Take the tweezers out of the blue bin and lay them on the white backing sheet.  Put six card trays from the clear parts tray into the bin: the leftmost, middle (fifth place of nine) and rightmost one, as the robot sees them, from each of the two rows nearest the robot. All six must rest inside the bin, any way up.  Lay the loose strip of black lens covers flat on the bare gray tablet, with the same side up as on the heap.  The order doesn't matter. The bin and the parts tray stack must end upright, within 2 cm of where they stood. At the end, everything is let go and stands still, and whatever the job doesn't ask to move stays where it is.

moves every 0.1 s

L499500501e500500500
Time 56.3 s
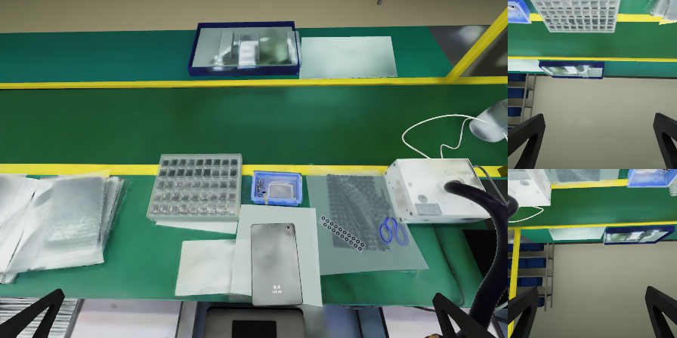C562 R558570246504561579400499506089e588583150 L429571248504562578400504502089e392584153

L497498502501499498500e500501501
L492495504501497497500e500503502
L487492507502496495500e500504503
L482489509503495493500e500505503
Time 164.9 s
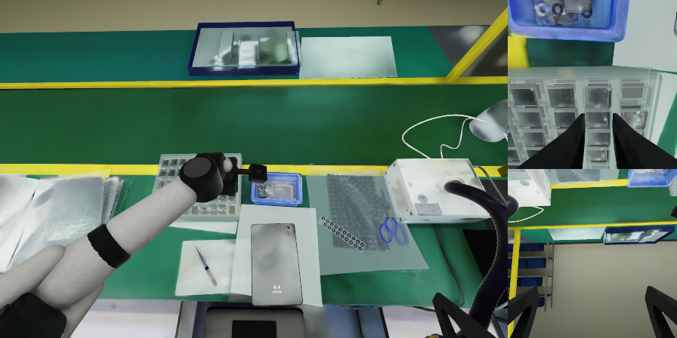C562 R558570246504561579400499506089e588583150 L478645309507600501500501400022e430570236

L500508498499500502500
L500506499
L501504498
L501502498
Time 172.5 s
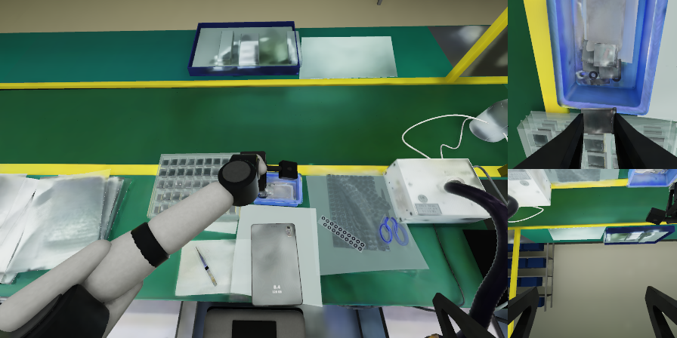C562 R558570246504561579400499506089e588583150 L498642316511598517495518402024e441573238

L527513507505502497500
L516519505503501499500
L510521503
L510517502
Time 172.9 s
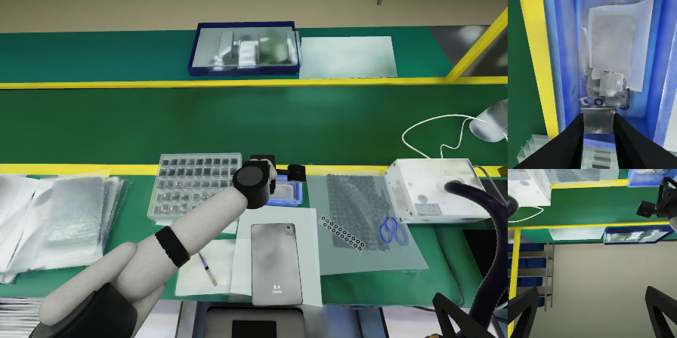C562 R558570246504561579400499506089e588583150 L503649317512597519495520402024e448577238

L510509503
L507507502
L504508502
L503510501
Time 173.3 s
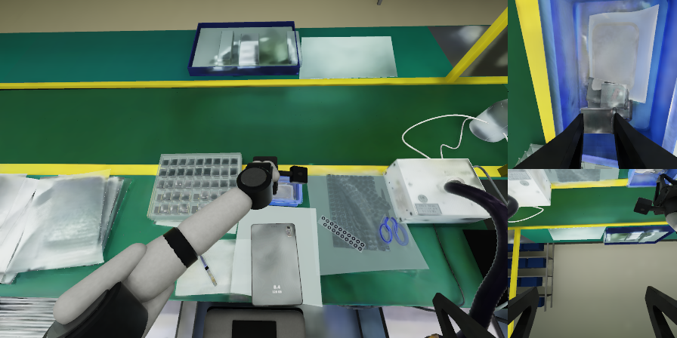C562 R558570246504561579400499506089e588583150 L505652318513597519495520402024e450578238

L504509501
L505509502
L505508502
L505506500
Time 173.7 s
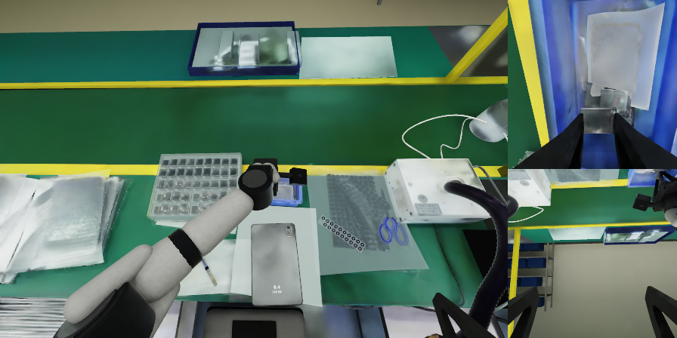C562 R558570246504561579400499506089e588583150 L505654318513597519495520402024e452579238

L504503500501501499514
L502502502501501499509
L502501502
L501502501
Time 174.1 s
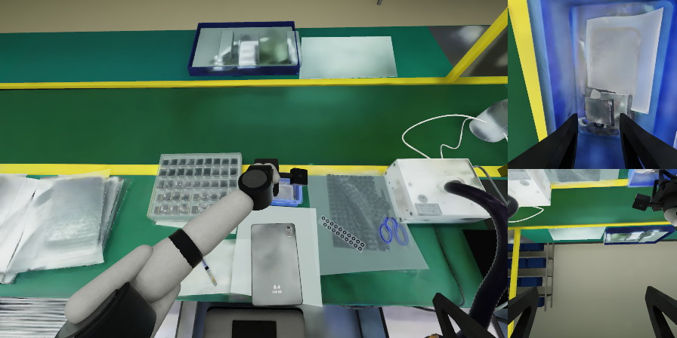C562 R558570246504561579400499506089e588583150 L506655318514597519494520402034e452579238

L501502501
hold
hold
hold
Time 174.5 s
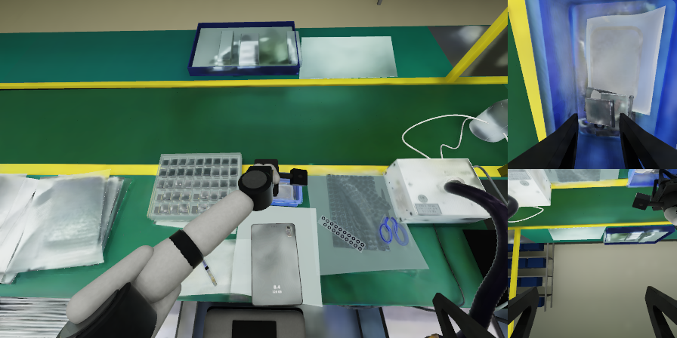C562 R558570246504561579400499506089e588583150 L506655318514597520494521402034e452579238

hold
hold
hold
R500504504499504502460 L500490499
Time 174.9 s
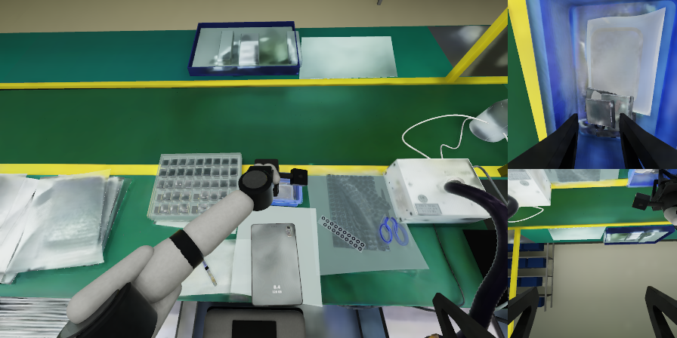C562 R558570247504561579400498507082e589583150 L506655318514597520494521402034e452579238

R500508509498507504460 L500480500
R499514513497510505465 L498469499
R497517515496512506486e503505510 L494463499
R498512511497509504500e502508512 L493471500
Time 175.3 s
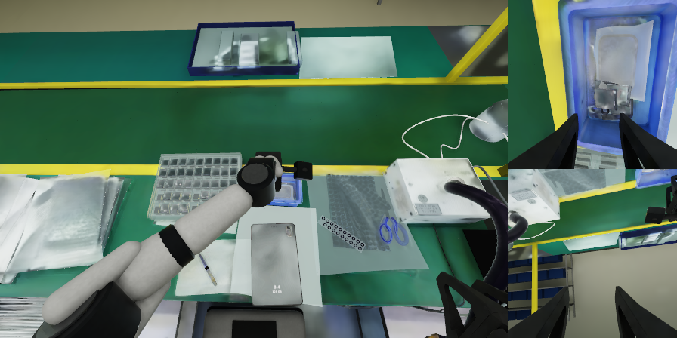C562 R557576252510566575403491521038e590583151 L507643318515597521493522403034e448575239

R498505511500509505500 L489475495
R501507514500513507500 L485473487
R499514511497510505500 L483475489
R498517513496511505500 L480476491
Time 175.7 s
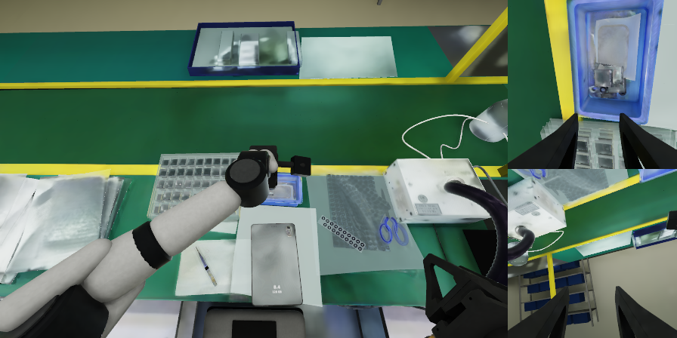C562 R558578256514567573408483534038e591582153 L504634315515597521493523403034e441571238

R498518517496515507500 L480478486
R497522518495515507500 L483482487
R497523517495515507500 L485486492
R497524516495515508500 L492494493
